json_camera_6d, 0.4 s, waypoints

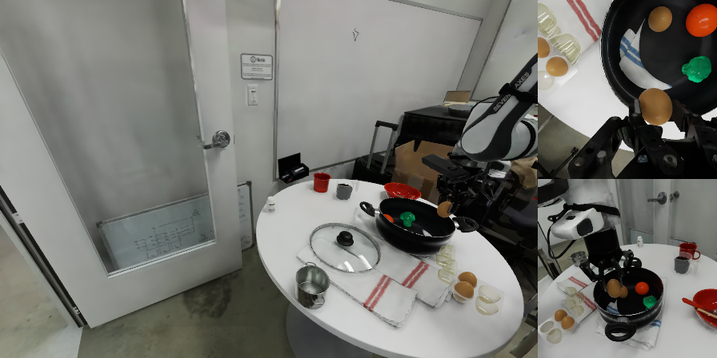R 602 94 732, 0 88 47, -5 -47 88, 39. Camera 582, 1 -89 -45
{"arm": {"position": [0.602, 0.094, 0.732], "rotation": [-0.999, 0.022, -0.042, -0.047, -0.471, 0.881], "gripper": 0.039}}

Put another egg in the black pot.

{"arm": {"position": [0.603, 0.114, 0.796], "rotation": [-0.997, 0.031, -0.078, -0.083, -0.445, 0.892], "gripper": 0.000}}
